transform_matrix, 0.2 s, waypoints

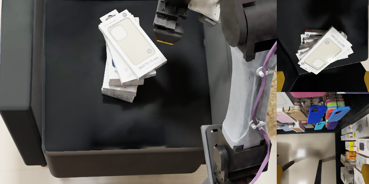R 274 -254 617, 47 0 -88, -1 -100 -1, 93. L -72 569 305, -4 0 -100, -29 -96 1, 93. Camera -271 14 1236, 11 38 -92, 99 -9 8
right matrix: 0.883 -0.010 0.470 0.274 -0.011 -1.000 0.000 -0.254 0.470 -0.005 -0.883 0.617; gripper: 0.093
left matrix: 0.955 -0.294 -0.043 -0.072 -0.294 -0.956 0.003 0.569 -0.042 0.010 -0.999 0.305; gripper: 0.093

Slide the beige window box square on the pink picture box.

left matrix: 0.955 -0.292 -0.041 -0.071 -0.292 -0.956 0.004 0.579 -0.040 0.008 -0.999 0.295
